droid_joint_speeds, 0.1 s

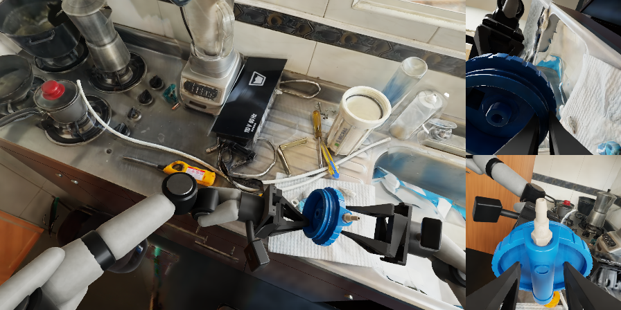R joints -35 47 -52 -101 43 -27 -54, 414 32 215, -10 99 0, 97 10 23, 40. L joints -16 69 -27 -112 -28 -54 -7, 398 98 163, 18 -95 -25, -28 20 -94, 8. Camera 217 170 706, 44 18 -88, 37 -93 -1

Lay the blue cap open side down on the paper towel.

[0.00, -0.05, -0.02, 0.00, -0.05, 0.03, 0.06, 0.55, 0.00, 0.00, 0.00, 0.00, 0.00, 0.00, 0.00, 1.00]
